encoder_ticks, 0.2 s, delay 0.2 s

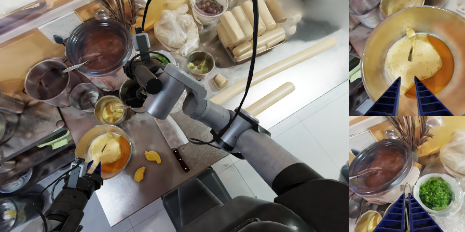R joints -52 -15 18 -101 -2 86 -40, 587 -95 243, 83 1 -56, -15 -96 -24, 10. L joints -48 96 -79 -129 13 22 32, 365 245 94, 57 -36 -74, -65 -75 -14, 28. Camera 230 -40 772, 20 -12 -97, -51 -86 0
1457,1880,2252,897,2027,3029,1596,10,1507,3136,1145,579,2199,2300,2414,28

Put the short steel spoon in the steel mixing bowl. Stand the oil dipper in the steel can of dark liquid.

1486,1868,2372,963,2031,2857,1638,0,1508,3136,1146,581,2199,2298,2415,30
